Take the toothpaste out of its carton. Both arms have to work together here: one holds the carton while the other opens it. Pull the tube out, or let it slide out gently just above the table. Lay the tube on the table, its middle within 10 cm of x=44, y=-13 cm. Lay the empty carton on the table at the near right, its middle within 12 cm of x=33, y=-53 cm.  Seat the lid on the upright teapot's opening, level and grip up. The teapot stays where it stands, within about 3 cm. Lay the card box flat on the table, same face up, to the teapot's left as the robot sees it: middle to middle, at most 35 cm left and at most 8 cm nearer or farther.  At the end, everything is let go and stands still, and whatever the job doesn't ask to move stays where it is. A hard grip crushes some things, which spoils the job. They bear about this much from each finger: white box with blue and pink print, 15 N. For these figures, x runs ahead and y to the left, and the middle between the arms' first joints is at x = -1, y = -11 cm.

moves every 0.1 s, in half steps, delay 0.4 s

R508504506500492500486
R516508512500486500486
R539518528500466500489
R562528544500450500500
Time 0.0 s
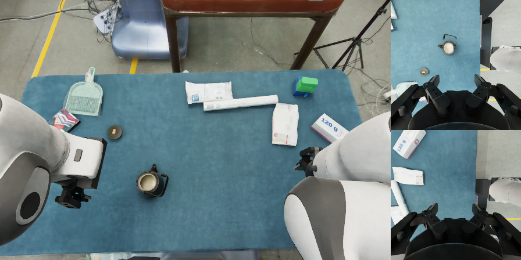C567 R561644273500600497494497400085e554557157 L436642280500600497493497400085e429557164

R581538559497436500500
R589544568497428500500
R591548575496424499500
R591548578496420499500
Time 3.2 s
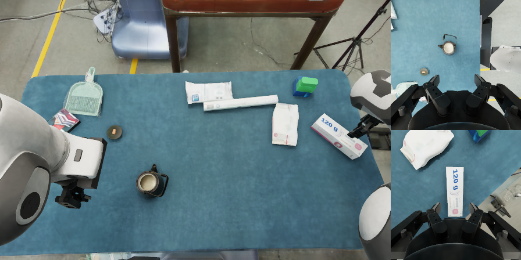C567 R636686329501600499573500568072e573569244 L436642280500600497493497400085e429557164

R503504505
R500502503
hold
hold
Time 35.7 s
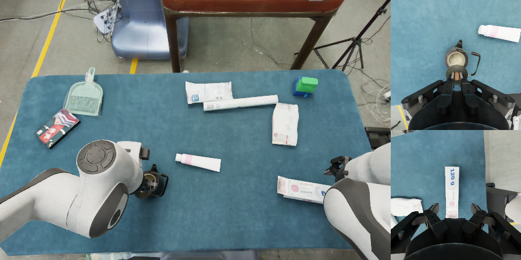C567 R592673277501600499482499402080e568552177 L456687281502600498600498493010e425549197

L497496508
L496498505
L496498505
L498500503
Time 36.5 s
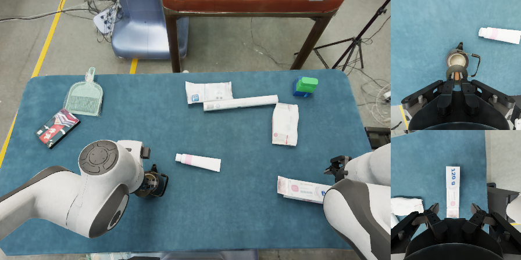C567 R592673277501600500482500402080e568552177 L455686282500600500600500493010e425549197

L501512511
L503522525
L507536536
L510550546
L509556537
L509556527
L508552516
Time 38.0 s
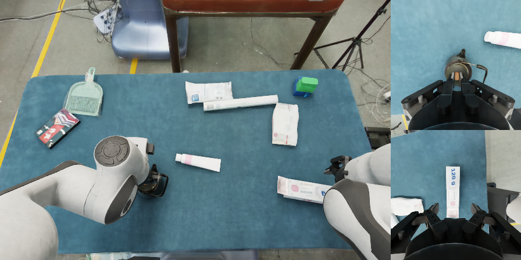C567 R592673277501600500482500402080e568552177 L456697288498600499600502494010e433550213

L509508505
L505508504
L502506504
L499504502
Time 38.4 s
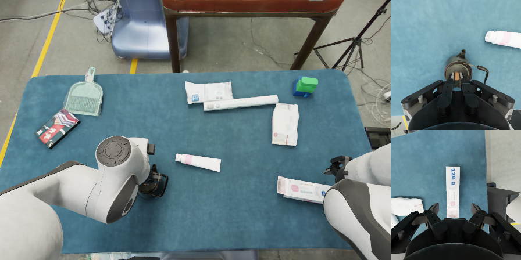C567 R592673277501600500482500402080e568552177 L456698288499600499600501494010e434551214

hold
hold
hold
hold
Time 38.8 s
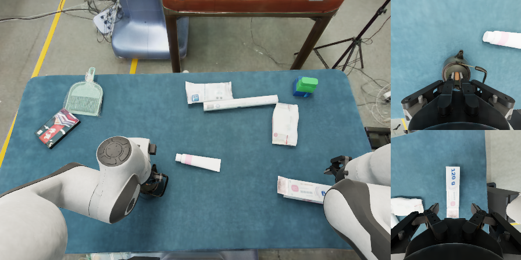C567 R592673277501600500482500402080e568552177 L457699288500600499600500493010e435551215

hold
hold
L500498500501500498521
L500498500501500498521
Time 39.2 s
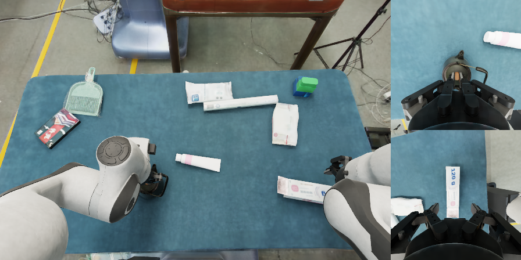C567 R592673277501600500482500402080e568552177 L457699288500600499600500493010e435551216

L500498500500500500521
L500498497500500500513
L500498497500500500505
hold
hold
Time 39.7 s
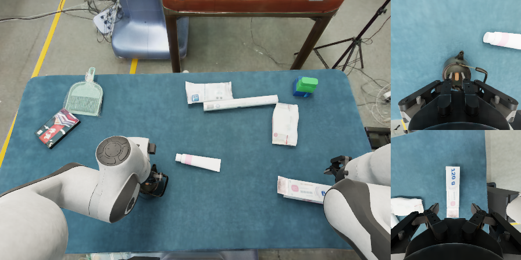C567 R592673277501600500482500402080e568552177 L457699289500600500600500493027e435551216

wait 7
L500480497
L500462497
L493428499500498500500
L488398503
L445408528500484503500
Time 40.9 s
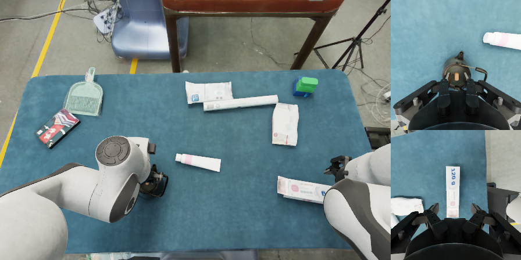C567 R592673277501600500482500402080e568552177 L457699289500600500600500493031e434551214

L402428555500472503500
L363464575499460504500
L345494586496456505500
L340514592495456506500
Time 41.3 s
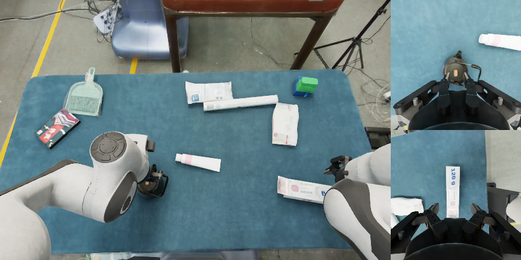C567 R592673277501600500482500402080e568552177 L457689289502600500600498493031e430550208

L343526598495458506500
L345532602493458505500
L349534607492458504500
L347536609492458504500
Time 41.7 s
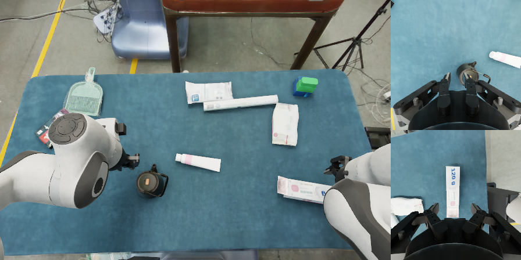C567 R592673277501600500482500402080e568552177 L437683300503600503599497515031e427550206

L347536609492460504500
L347538609492460504500
L346538610492460504500
L346538610492458501500
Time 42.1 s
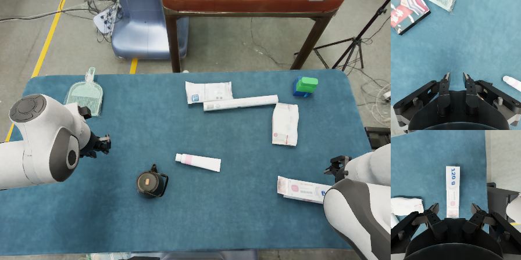C567 R592673277501600500482500402080e568552177 L414684312502600503593497537031e427552218

L345540612492458501500
L345542612492458501500
L345544612492458501500
L360544603493462499500
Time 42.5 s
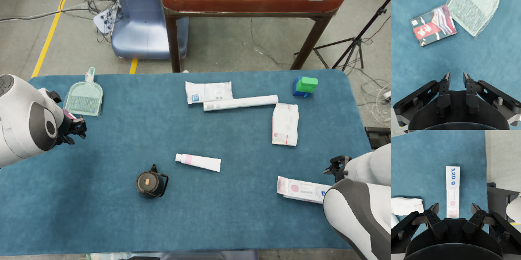C567 R592673277501600500482500402080e568552177 L393686326501600503583498556031e427557233

L374542597494464501500
L408540577494472501500
L433536562494478501500
L464532543494486498500
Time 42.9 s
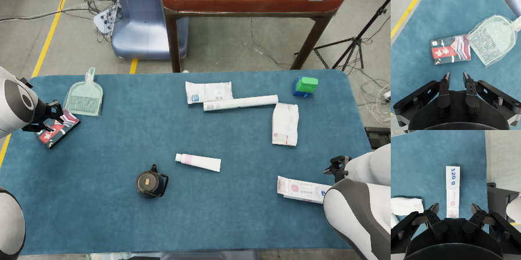C567 R592673277501600500482500402080e568552177 L371688339500600502570498571031e423566248

L480528528494490498500
L491524518494492498500
L493522512496494499500
L493522509497494498500
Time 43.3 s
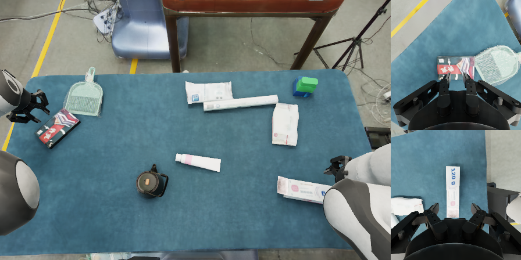C567 R592673277501600500482500402080e568552177 L359690347499600502562499578031e420574256

L494522508497494498500
L494520508497496498500
L495516506
L498510506
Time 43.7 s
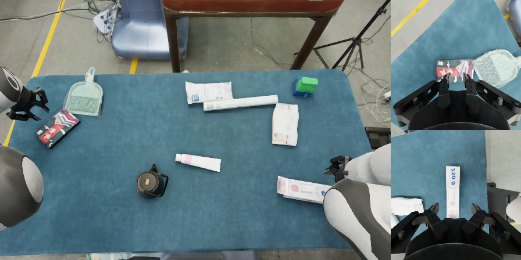C567 R592673277501600500482500402080e568552177 L359690348499600501561499579031e419576258

L499502504
L503498502
L503494500
L504496498
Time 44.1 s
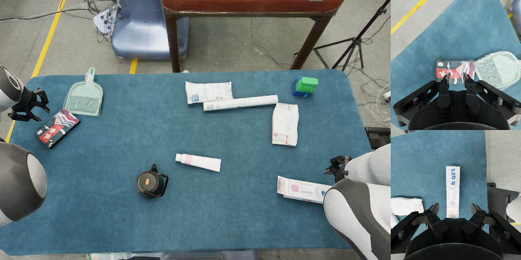C567 R592673277501600500482500402080e568552177 L357693349500600500560500580031e418578260

L504496498
L504496495
L502496497
L502496497
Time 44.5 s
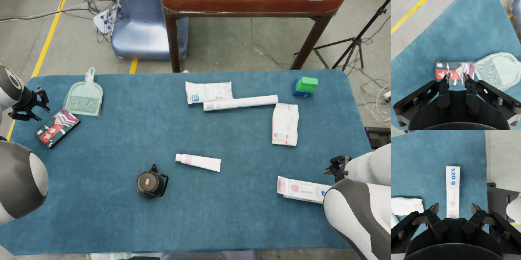C567 R592673277501600500482500402080e568552177 L357693349500600500560500580031e418579261

L502496497
L502496497
L502496497
L502496497
L502498494
L502500494
L502502494
L501502496
hold
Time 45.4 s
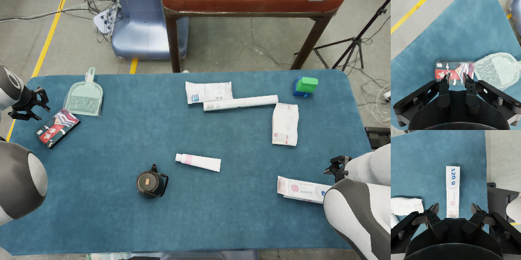C567 R592673277501600500482500402080e568552177 L357693350500600500560500580031e418579260

hold
hold
hold
L488508508500502503525
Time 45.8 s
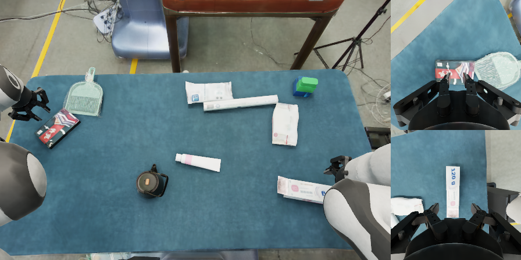C567 R592673277501600500482500402080e568552177 L358693349501600500560500580031e418578260

L478516515500502503525
L452536531500506503522
L426554548500508503514
L426574551500510503505
L438590546499508502500
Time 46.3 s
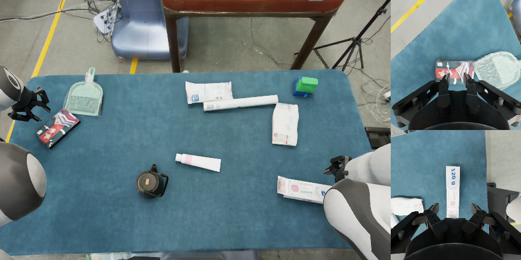C567 R592673277501600500482500402080e568552177 L358693349501600500560500580042e417579261

L464594535497506500500
L481588531
L489574530
L489560530
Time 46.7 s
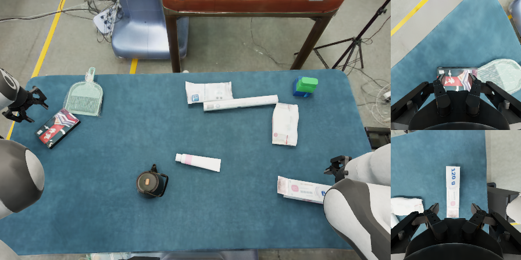C567 R592673277501600500482500402080e568552177 L350698352500600500561500579056e413584264

L488540528503504502500
L484528526505504504500
L483518525505504504500
L484516523505504504500
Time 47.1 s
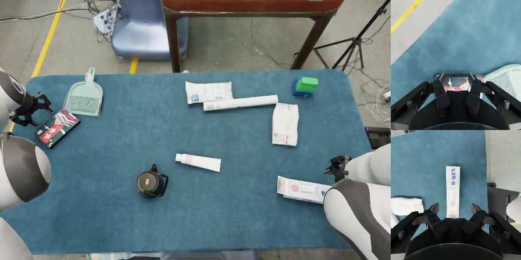C567 R592673277501600500482500402080e568552177 L349709352501600498562501579056e411591267

L485516522503504502500
L487516520503504502500
L488516518
L490514513
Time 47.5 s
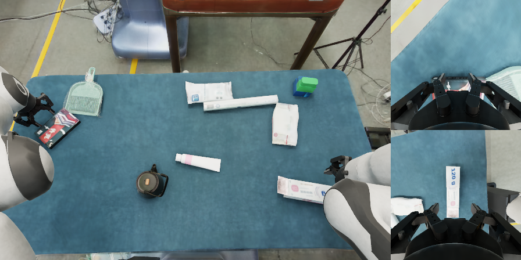C567 R592673277501600500482500402080e568552177 L349710353501600498562501579056e411593268

L494508508
L498502503
L500496500
L500494497
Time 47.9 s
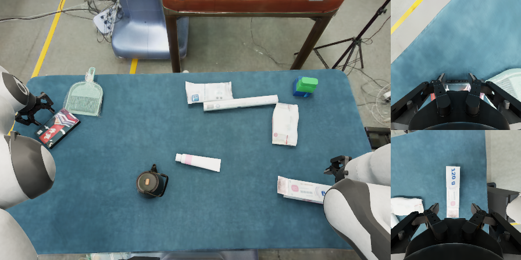C567 R592673277501600500482500402080e568552177 L348712355500600499563500578056e410595269

L501494496
L499496494
L499496494
L502496494
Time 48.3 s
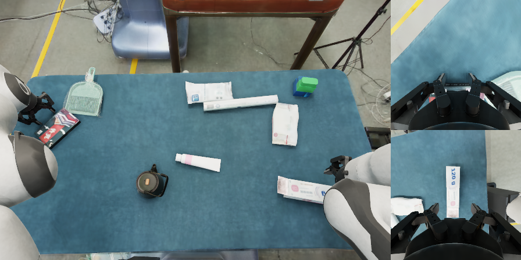C567 R592673277501600500482500402080e568552177 L347713356500600500563500577056e410597270

L504496495
L504496495
L504496495
L504496495
L505496497
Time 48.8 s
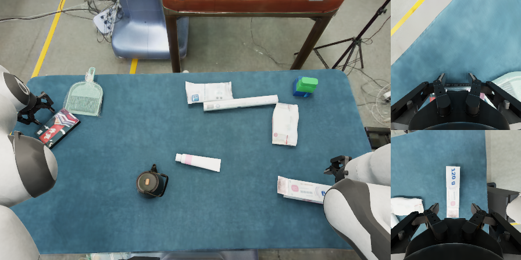C567 R592673277501600500482500402080e568552177 L347713356500600500563500578056e410597270

L505498497
L505498497
L504498495
L504498495
L504498495
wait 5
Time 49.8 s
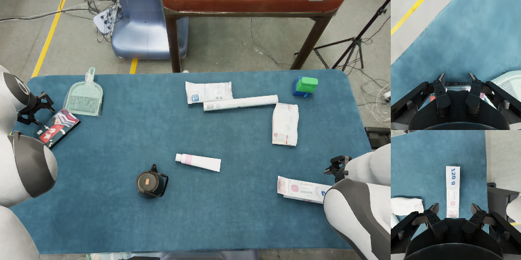C567 R592673277501600500482500402080e568552177 L347712356500600500563500578056e410596270

L507500495
L514502488
L531500481500510500500
L541500477502516501500
L548498475503524500500
L553498468502526501500
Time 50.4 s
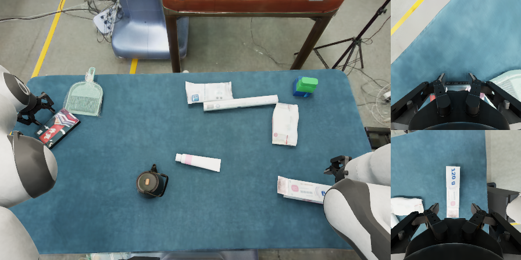C567 R592673277501600500482500402080e568552177 L348712355500600499563501578056e411595269

L554498464502528501500
L554498461503528502500
L554498458502530501500
L553500455502530501500
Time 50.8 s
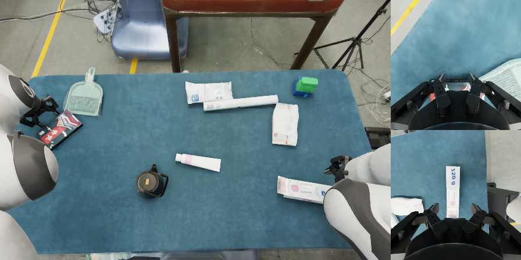C567 R592673277501600500482500402080e568552177 L354712352501600499570501572056e414591268

L552498454502532501500
L549498455503532502500
L547496453503532502500
L547496450502532504500
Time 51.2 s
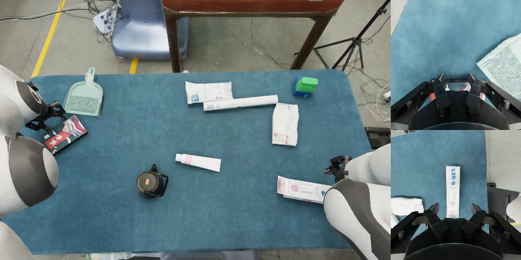C567 R592673277501600500482500402080e568552177 L361712346501600499578500562056e417585265

L545496444500524503500
L541496438500518503500
L539494434503512502500
L538494430503508502500
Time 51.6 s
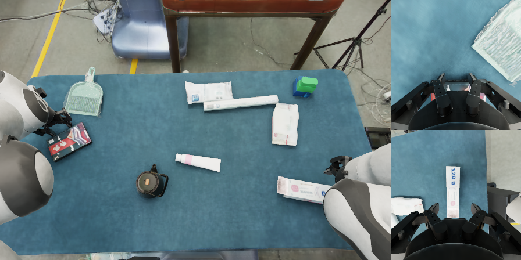C567 R592673277501600500482500402080e568552177 L368713340501600499586499551056e419580261

L539494429503506502500
L539494429502506504500
L540492430502506504500
L539492431502506504500
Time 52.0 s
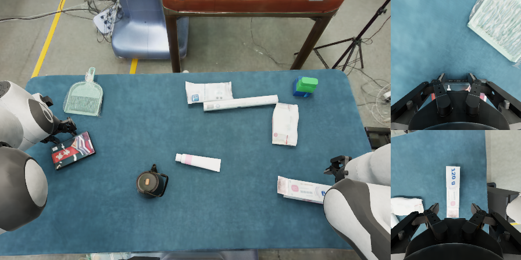C567 R592673277501600500482500402080e568552177 L373713331501600499589499546056e421574257

L538490433502506504500
L534490435502504504500
L527490447502504504500
L518490461502504504500
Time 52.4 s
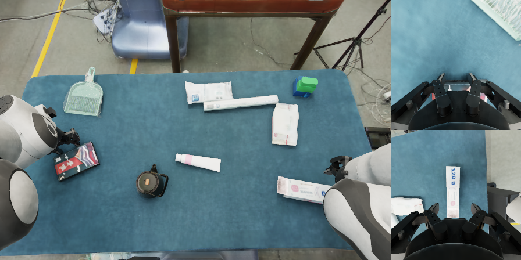C567 R592673277501600500482500402080e568552177 L379713320502600499589499546056e422569252

L509490479503504505500
L499490494503504505500
L494476508503504505500
L490464515503504505500
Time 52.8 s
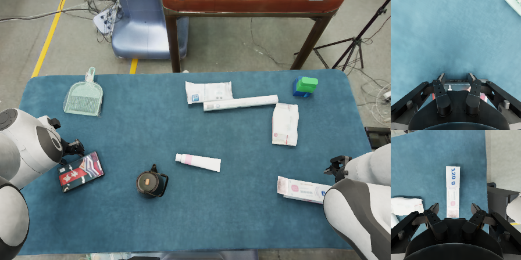C567 R592673277501600500482500402080e568552177 L384713311502600498589499545056e424565247

L492426514503504505500
L498394506
L507358491
L516332477
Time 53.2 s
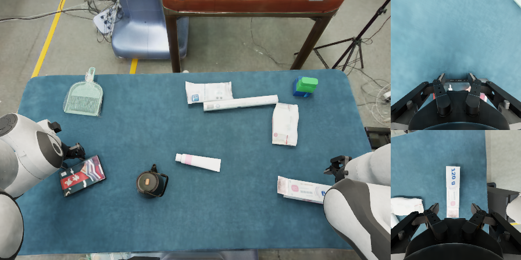C567 R592673277501600500482500402080e568552177 L385712309502600499589499545056e424563243

L519334469
L519344467
L515382471
L509416479
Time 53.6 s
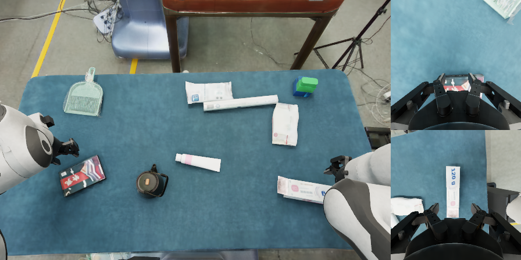C567 R592673277501600500482500402080e568552177 L384697309500600499590500543056e424557232

L503452490
L497476495
L492490501498498506500
L489494504498498506500
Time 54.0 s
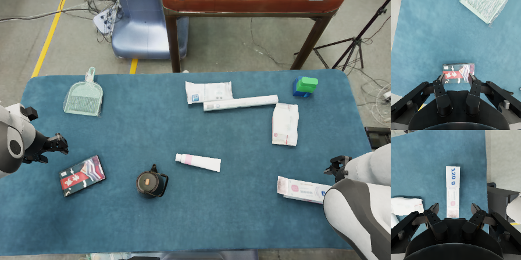C567 R592673277501600500482500402080e568552177 L387677305502600500590498543056e422551214

L488492506499498507500
L487492507499498507500
L488490508499498507500
L491490511
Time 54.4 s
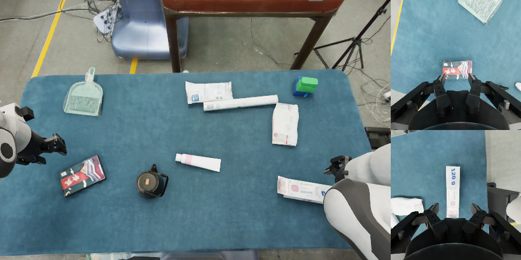C567 R592673277501600500482500402080e568552177 L388675303503600500590497543056e422550209

L494492511
L498496506
hold
hold
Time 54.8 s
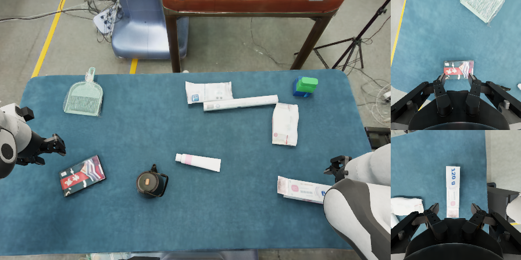C567 R592673277501600500482500402080e568552177 L387675303500600500590500544056e422550209

hold
hold
hold
hold
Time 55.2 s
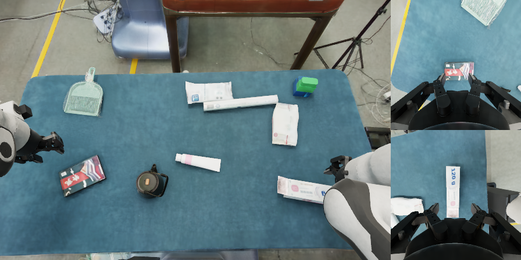C567 R592673277501600500482500402080e568552177 L387674304500600500590500544056e422550209

hold
hold
hold
hold
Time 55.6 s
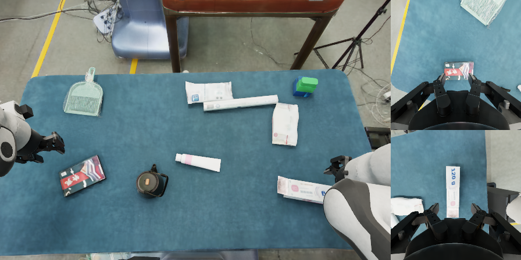C567 R592673277501600500482500402080e568552177 L387674304500600500590500544056e422550209

hold
hold
hold
hold
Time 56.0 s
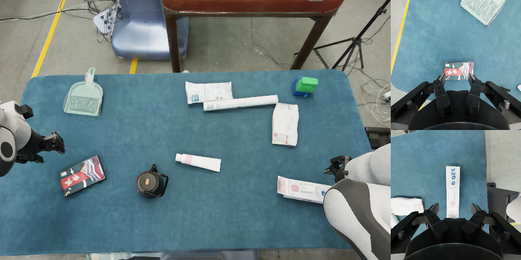C567 R592673277501600500482500402080e568552177 L387674304500600500590500544056e422550209

hold
hold
hold
hold
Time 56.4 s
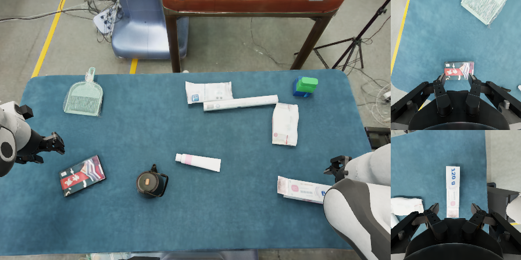C567 R592673277501600500482500402080e568552177 L387674304500600500590500544056e422550209

done
